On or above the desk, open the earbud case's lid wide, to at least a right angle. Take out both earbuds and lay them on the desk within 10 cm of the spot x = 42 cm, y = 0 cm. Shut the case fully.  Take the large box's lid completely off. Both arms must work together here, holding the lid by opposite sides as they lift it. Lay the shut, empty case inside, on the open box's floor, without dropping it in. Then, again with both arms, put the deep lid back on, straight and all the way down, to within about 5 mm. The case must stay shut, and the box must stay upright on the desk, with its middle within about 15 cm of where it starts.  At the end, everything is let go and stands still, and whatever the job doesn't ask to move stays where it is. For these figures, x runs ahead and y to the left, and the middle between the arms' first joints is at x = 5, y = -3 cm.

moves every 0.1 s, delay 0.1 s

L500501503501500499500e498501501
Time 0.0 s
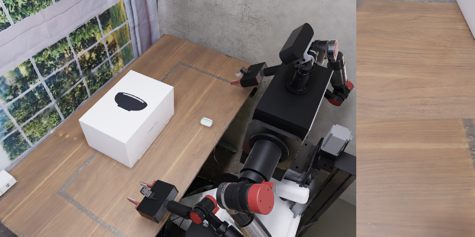C549 R570767550431560540551500586071e683749498 L454770388422539549552496585070e572754315

R500501498 L500504510504499495500e493505505
R500501498 L499507521509499490500e486509511
L500508533513499486500e479513516
L503507544515499482500e471515520
L506505555516501479500e464516525
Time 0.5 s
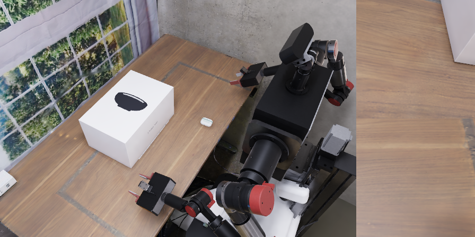C549 R570767550431560540551500586070e683749498 L454773400429543555547472584070e564758320

L511501563516502476500e459515530
L517497567515504474500e454512533
L524492569512506474500e451508535
L530488566508506474500e448503537
L535484560504507475500e446497538
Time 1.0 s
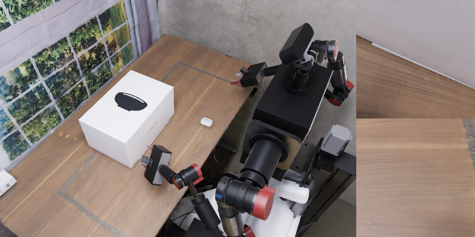C549 R570767550431560540551500586070e683749498 L464772435458554573527431567070e540764336

L538483550499508477500e446491538
L538483539495507480500e448486538
L535485527491506484500e452481536
L531487516488505487500e455478533
L524488507487504491500e460475530
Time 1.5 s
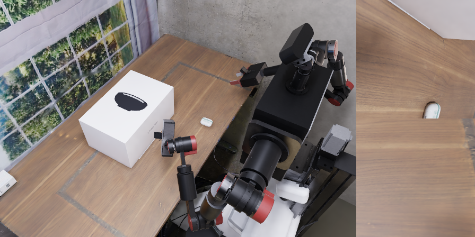C549 R570767550431560540551500586070e683749498 L485764458492570571506429570070e512758355

L517490500486502495500e466475526
L512492495487500497500e472477521
L507494493489500499500e479480516
L503496493492499500500e485485511
L500497496495499500500e492491506
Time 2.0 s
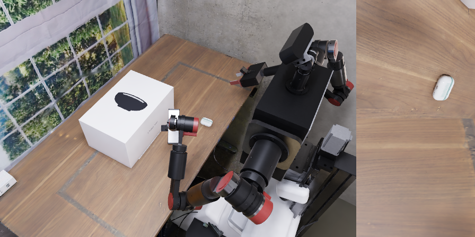C549 R570767550431560540551500586070e683749498 L493760457501585553502447585070e496746367

Le498497503
hold
hold
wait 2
R500502500499501500500e497502500
R498509499496504499500e489507498
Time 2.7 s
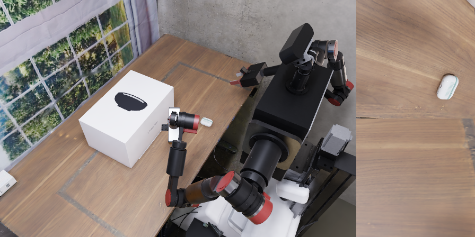C549 R570767550431560540551500586070e683749498 L493760456501586550502450586070e494744369

R495518497493507497500e477514496
R491522494490510496500e467519495
R487524490487512496500e458522495
R484523486486514496500e451521494
R480518482486516495500e444519494
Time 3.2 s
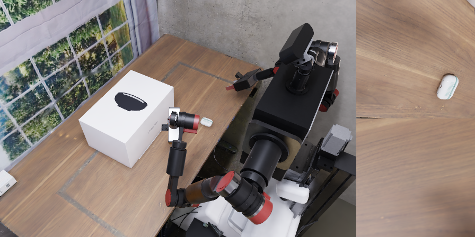C549 R567776547441570540564510576070e670757496 L493760456501586550502450586070e494744369

R478511479487516495500e439515495
R478503477489516496500e441510495
R479496476491516496500e442505496
R481489477493515497500e444500497
R484485479495514498500e451497497
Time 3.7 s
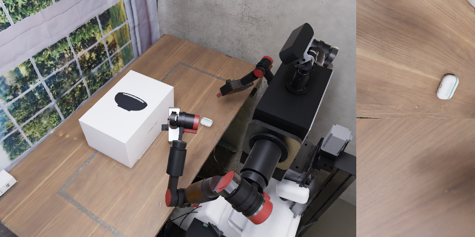C549 R556781534462585537587518546070e636764493 L493760456501586550502450586070e494744369

R488485483496512498500e459495498
R492487487497509499500e470495498
R495491493499505500500e483497498
R498496498e494499499
hold
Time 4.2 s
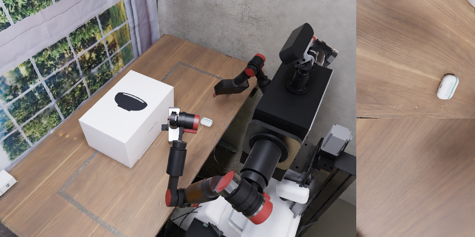C549 R551776527471588538594519530070e619762492 L493760456501586550502450586070e494744369

hold
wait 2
R498502499499502500500e497499500
R494505496496505500500e491498500
R488509493492509500500e483495500
R483512490488514499500e476493499
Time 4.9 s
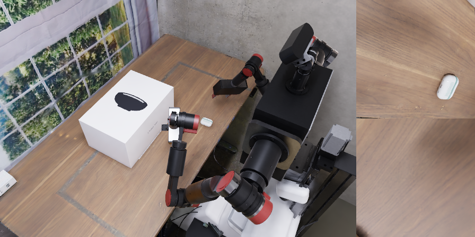C549 R550777526472589537595519525070e618762492 L493760456501586550502450586070e494744369

R480512485486517498500e471490499
R478511480485518498500e469488499
R478510477485519497500e469486499
R480507474485519495500e469484498
R482504473487517494500e471484498
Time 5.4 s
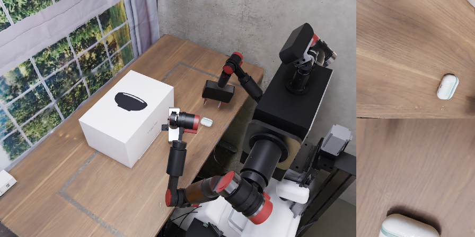C549 R540784517485597519598517487070e603756491 L493760456501586550502450586070e494744369

R484501474489515494500e475484498
R488499477491512494500e479486497
R492498482494509495500e485489498
R495498489497505498500e492494499
R498499496e498498499
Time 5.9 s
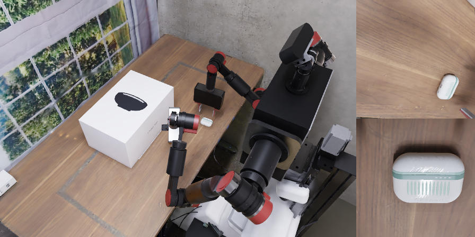C549 R533784504499600502591501458070e590748490 L493760456501586550502450586070e494744369

hold
hold
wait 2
R500504497
R501508494
R501509493
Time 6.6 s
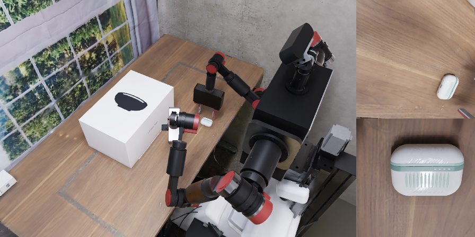C549 R532785502499600501590501457070e590748489 L493760456501586550502450586070e494744369

R501508493
R501508493500501500500
R501508494
R500505496
R500504496
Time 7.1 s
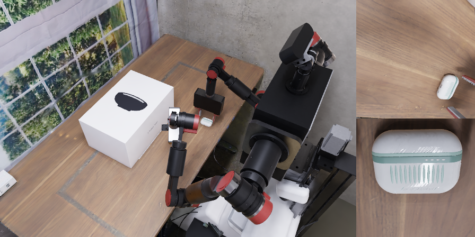C549 R533789499499600500590501457070e592749486 L493760456501586550502450586070e494744369

R500506496
R501506497
R501505498
R500505499
R500505499
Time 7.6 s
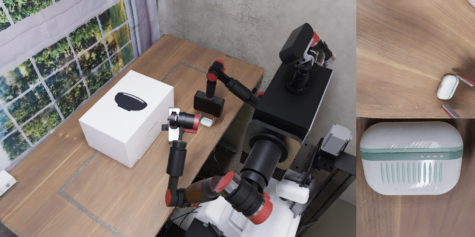C549 R533792497499600500590501457070e594750485 L493760456501586550502450586070e494744369

R500505499
R500504499
R501503500
R501504500
R500504500
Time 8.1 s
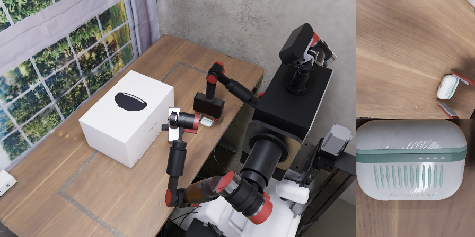C549 R533794497499600501590501457070e595750484 L493760456501586550502450586070e494744369

R500503500
R500502500
R500503500
R500504500
R500503500
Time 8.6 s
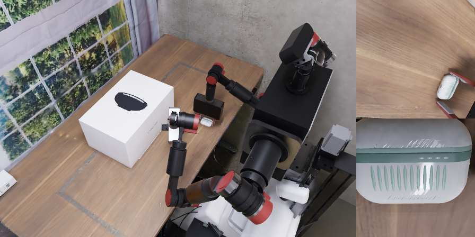C549 R533796497499600500590501457070e595751484 L493760456501586550502450586070e494744369

R500503499
R500503500
R500503500
R500502500
hold
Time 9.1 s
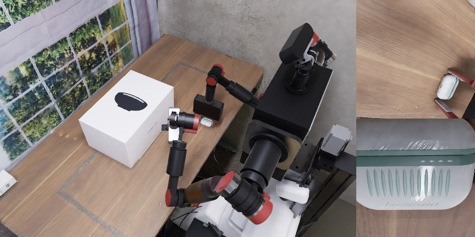C549 R533797496499600500590501457070e596751484 L493760456501586550502450586070e495744369

hold
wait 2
R501502501 L502500501500500500460
R501503503 L503501503500500500460
R500502502 L503501504500500500460
L503501503500500500460
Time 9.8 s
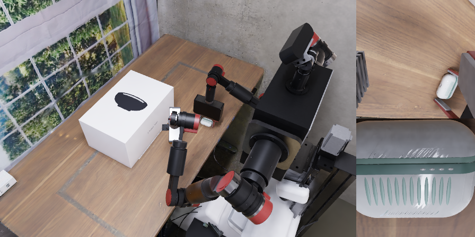C549 R533798497499600501590501457070e596751484 L494760457501587550501450587042e495744369

R500500500500501500460 L503501503501500500472
R500500500500501500460 L503501504500500500484
R500495500500500500460 L503501504
R500490500500500500460 L503501503
R500489500500500499460 L503501503e508504504
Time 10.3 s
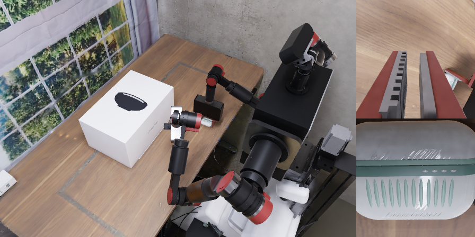C549 R533797497500600500590501456060e596751484 L496761459501587550501450587006e496744371

R500488500 L503501504e509504505
R498490499500493505490 L504501504
R497493499500487509490 L503501503
R497495499501486509490 L503501503
R496495499502485509490 L503501504
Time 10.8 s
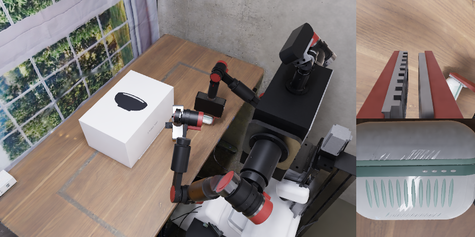C549 R532792496493600500594506467060e597752485 L497761460501587550501450587006e498745373

R496495498503485510490 L503501504
R496496498503486510490 L503501503
R496495498503486509490 L503501503e509504504
R495495498504486509490 L503501504e510504505
R495496498505486509490 L504501504
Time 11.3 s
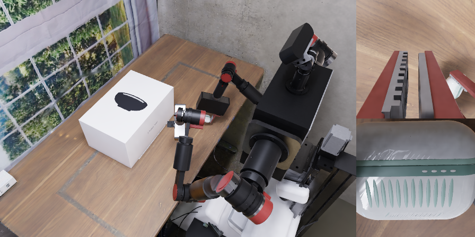C549 R529789496473596500596527499060e606757487 L499762463501587550501450587005e501746375

R495496498505486509490 L503501503
R494496498505486509490 L503501503
R494496498506486510490 L503501504
R495496497507487510490 L503501504
R495496497507487509490 L503501503e509503504
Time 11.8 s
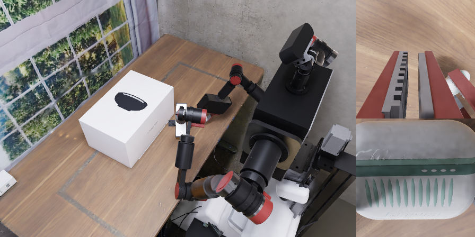C549 R526786495455590501586543528060e615761492 L501762464501587550501450587005e503746376

R494496498508487509490 L503501503e510504504
R494497498508488509490 L504501504
R494497498508488509490 L503501504
R494497498509488509490 L503501504
R494497498510488509490 L503501504
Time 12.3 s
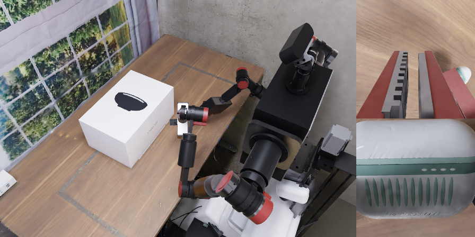C549 R522784493440580501567550555060e625764498 L502763466501587550501450587005e505747378

R494497497510488509490 L503501503
R493497497510489510490 L503501503e510503504
R493497498511490510490 L503501503e511503504
R494498498512490509490 L504501504
R493498498512490509490 L503501504
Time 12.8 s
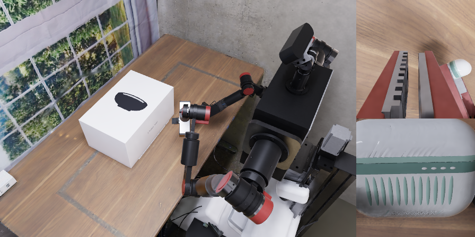C549 R518782492427568501545547576060e633765506 L504763468501586550501450586005e508747380

R493497498512491509490 L503501503
R493498498512491509490 L503501503
R493498498513491509490 L503501504
R493498498513492509490 L503501504e511502504
R492498497513493510490 L503501503e512503504
